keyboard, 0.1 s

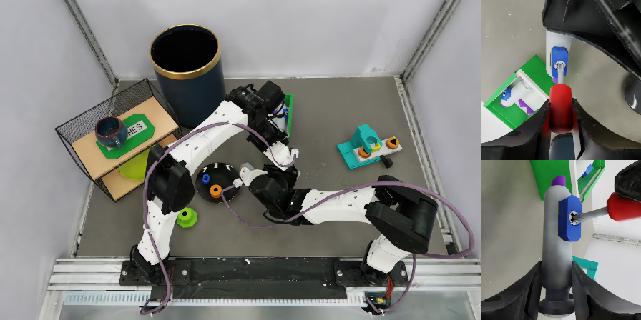R 113 859 445, 1 41 91, 24 -89 40, 32. L 62 800 492, 41 91 -5, -75 31 -58, 22. Camera 965, -3 87 48, 100 3 0

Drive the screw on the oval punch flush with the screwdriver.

R> d1 f1 x32 L> d1 x22
